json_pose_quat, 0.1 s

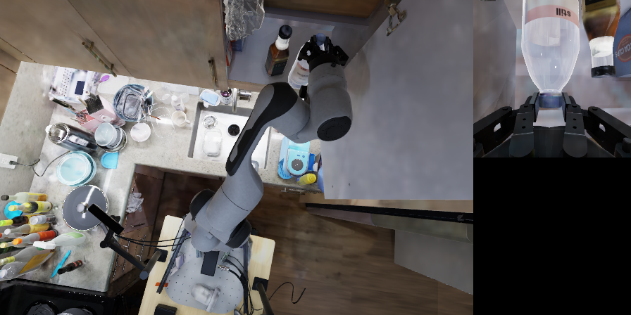R 648 -223 913, 92 10 -39, -10 100 2, 29. Camera 162 -82 1532, 17 4 -99, 21 -98 0
{"arm": {"position": [0.648, -0.223, 0.913], "rotation": [0.552, -0.034, 0.833, 0.035], "gripper": 0.029}}

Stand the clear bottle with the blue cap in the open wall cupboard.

{"arm": {"position": [0.675, -0.224, 0.912], "rotation": [0.559, -0.029, 0.828, 0.019], "gripper": 0.000}}
